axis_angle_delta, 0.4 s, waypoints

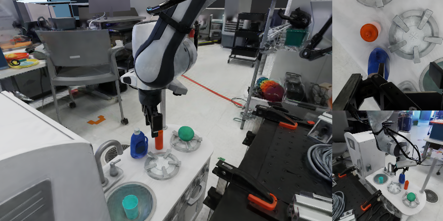R 658 3 151, 0 0 -100, -86 52 0, 70. Camera 274 401 558, 54 -67 -52, -78 -63 0

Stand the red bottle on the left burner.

position: 2.2 -5.5 0.2; rotation: 0.00 0.03 1.00 1.7; gripper: 7.1
